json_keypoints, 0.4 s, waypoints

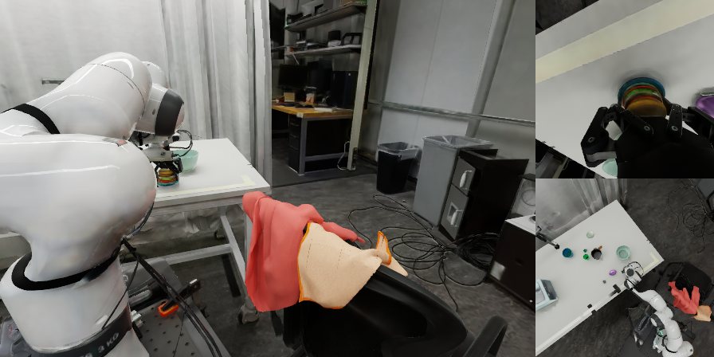R 742 -368 20, 16 -13 -98, 61 79 -1, 81. Camera -387 -27 456, 73 -58 -36, -62 -78 0
{"arm": {"points": [723.1, -352.8, 136.9, 711.2, -408.5, 19.8, 773.2, -328.5, 19.2]}}

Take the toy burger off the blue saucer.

{"arm": {"points": [724.6, -353.2, 136.8, 712.9, -409.5, 19.9, 775.1, -329.2, 19.1]}}
